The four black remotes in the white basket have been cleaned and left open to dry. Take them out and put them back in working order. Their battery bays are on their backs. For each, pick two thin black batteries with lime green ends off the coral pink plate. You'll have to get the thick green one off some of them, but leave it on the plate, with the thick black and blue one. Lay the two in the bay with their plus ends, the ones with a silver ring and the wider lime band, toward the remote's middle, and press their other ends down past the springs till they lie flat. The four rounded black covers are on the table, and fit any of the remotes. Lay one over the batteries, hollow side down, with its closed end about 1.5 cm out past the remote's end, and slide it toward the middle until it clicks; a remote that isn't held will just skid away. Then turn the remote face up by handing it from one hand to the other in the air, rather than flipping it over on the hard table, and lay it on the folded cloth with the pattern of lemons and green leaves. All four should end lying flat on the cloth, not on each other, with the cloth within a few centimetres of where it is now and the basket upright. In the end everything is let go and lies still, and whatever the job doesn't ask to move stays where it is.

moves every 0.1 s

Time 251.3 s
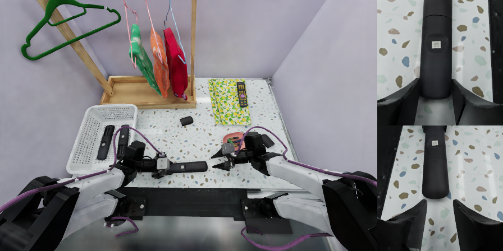C562 R523662290406533498498502600037 L477673285589545507508499400046

R518487505481522490500 L499490501498498499490
R517486509481525491500 L499480502496497498490
R516484512482527494500 L499472504490494494490
R516483514482529496500 L500468507485492490490
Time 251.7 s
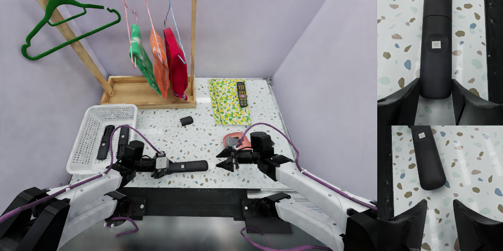C562 R528658291410541512520515597037 L478669286590542508509498400046

R515482516483530499500 L500470509479489488490
R515483516483530501500 L501472508475488487490
R515483515484530503500 L503471510474488486490
R515484515484530505500 L505468513476488485490
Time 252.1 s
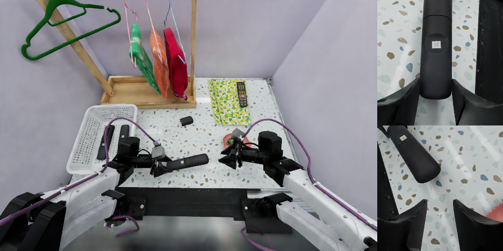C562 R531653295415543530544526586037 L478663287593535509519474405046

R514483515485529508540 L506466518477487484490
R514484514485529510540 L507466519478487484490
R513485515486529512535 L508466521478487484490
R512484516487528513509 L508466523479487484490
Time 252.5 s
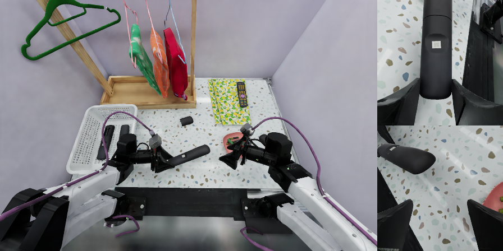C562 R535648299421541546561540569080 L480656290596525513524451416046

R510482518489528515506 L508467524479486484490
R510481520490527517500 L508467525479485484490
R509480520491527519500 L508467526479485484490
R509479521492526520500 L508468527480484484490
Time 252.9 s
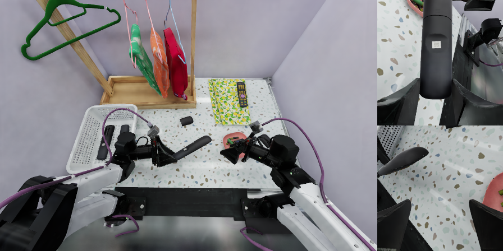C562 R537644302428536559568556548083 L483649294597515518523431432046

R508476522493525521500 L509470528479483485490
R507475523494525522500 L509470531480481485490
R506474524495524523500 L510469531480481485490
R506473523496524524500 L509468533481480485490
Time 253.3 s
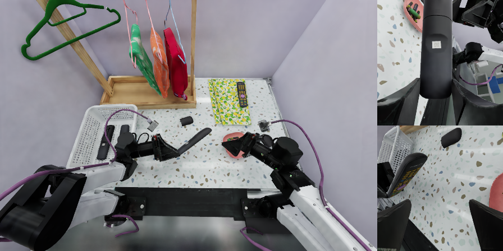C562 R539639308436530571564571528083 L486643297596509525520415452046

R504472523497523525500 L509468535481479484490
R502470522498522526500 L510467536481478484490
R497470520498521527500 L510467537481478484490
R496470519498520527500 L510466537481478484490
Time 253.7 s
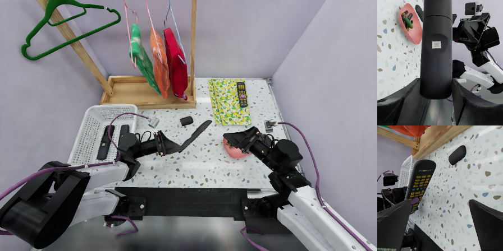C562 R538634312445521580552585513083 L491639301594506534515404475046

R493472517498520528500 L510466538481477484490
R491474515499520529500 L510466538481477483490
R489477511500520530500 L511467536481477483490
R489479509500521530500 L510469536481477483490
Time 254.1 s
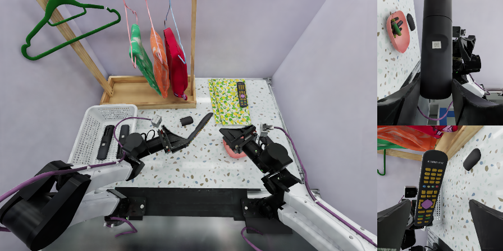C562 R531632314451516586534594502083 L496633305590504543507400496046

R490477508501522531500 L505474532487480487490
R492475509502522533500 L498479528493483491490
R488475510504519527500 L494482525498485494490
R487475510505516521500 L493483522500488496490
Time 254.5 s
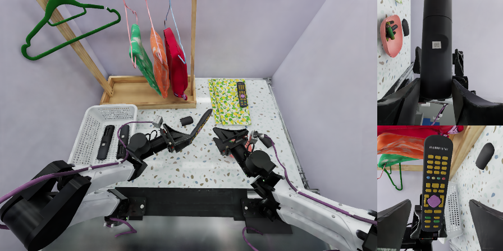C562 R523633314460511591516599494083 L498632308587505550502400508046

R486472509506512516500 L494482520502489496490
R487467509507510515500 L495482518503490496490
R489464511508509514500 L495481516505491496490
R490467510507507512500 L495485512504493497490
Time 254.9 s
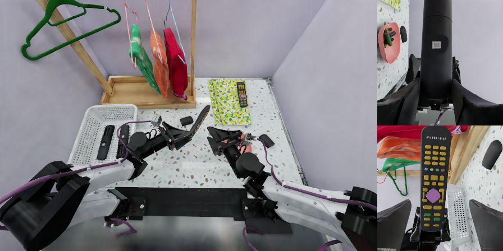C562 R518633315465508593510599495083 L498630311584504555499400509046

R492472508506506510500 L496489507504495498490
R492474507506504509500 L498493504503498499490
R492476506505503508500 L500496501
R491477506505503508500 L500498500
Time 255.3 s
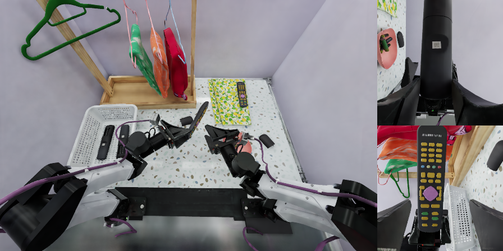C562 R516631317467507594509600496083 L497628313582502557498400507046

R491477505505503508500 L501499499
R491477504504503508500
R495478504504503507500
R498478504504503508500 L501501499
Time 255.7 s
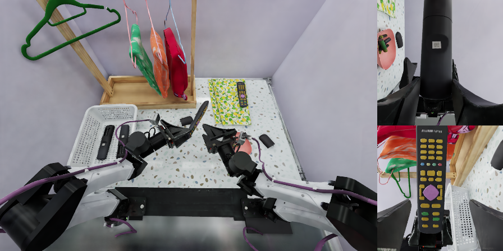C562 R513631317467506594508600497083 L497627313582501557497400506046

R499480504504502507500 L501501499
R499482503504502507500 L501502499
R499481503504502507500 L500502499
R499481503503502507500 L500502500
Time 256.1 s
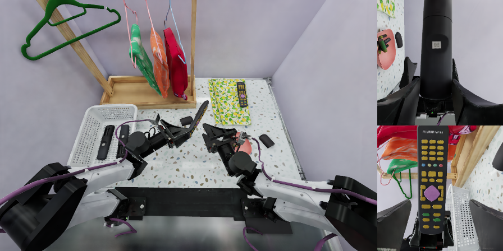C562 R513630317468504595506600497083 L497627313582501557497400506046

R499483502503502506500 L500502500
R499487501502501504500 L501502499
R500492500502500503500 L501502499
R501496500
